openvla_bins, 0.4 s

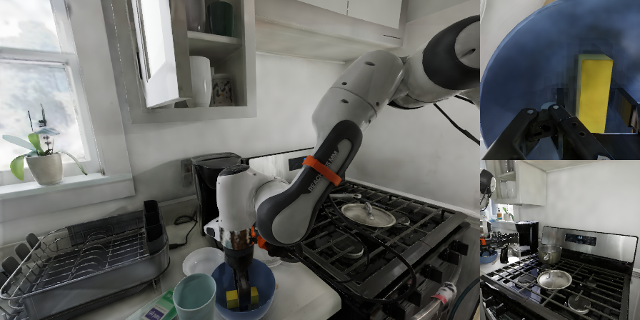R 4 356 504, 5 97 22, 17 21 -96, 56. Camera 481, -4 -97 -23

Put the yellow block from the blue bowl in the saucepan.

128 128 128 128 128 128 161
